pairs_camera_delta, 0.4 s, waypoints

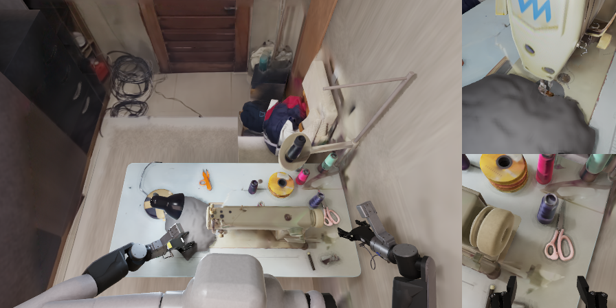R 445 273 973, -18 -8 98, 93 -33 15, 70. L -186 370 1138, 60 1 80, 52 75 -40, 42. Camera 1215, 1 -48 -88

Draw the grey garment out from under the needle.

L: position x=-9 y=+15 z=+10 rotation rx=-0.1 ry=+1.7 rz=+2.8 grip=-6
